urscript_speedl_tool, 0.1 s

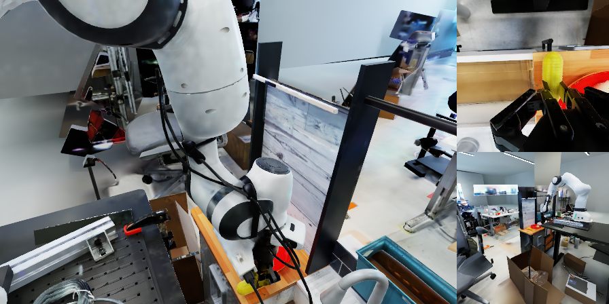R 72 616 427, -4 100 0, -44 -1 90, 21. Camera 654, 0 50 87, 100 0 0

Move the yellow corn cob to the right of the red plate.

speedl(in_tool([-0.003, 0.001, 0.020, 0.04, -0.02, 0.01]), a=5)
rq_move(255)
